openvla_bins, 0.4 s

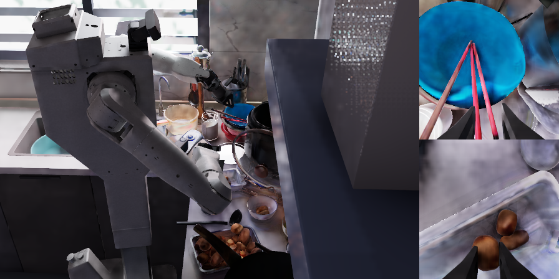R 36 163 2068, 28 51 81, 94 2 -34, 20. L 101 -169 2231, 54 56 63, 52 37 -77, 25. Camera 1356, 0 -83 -56

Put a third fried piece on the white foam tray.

129 135 135 128 128 128 53 128 128 128 128 128 128 74
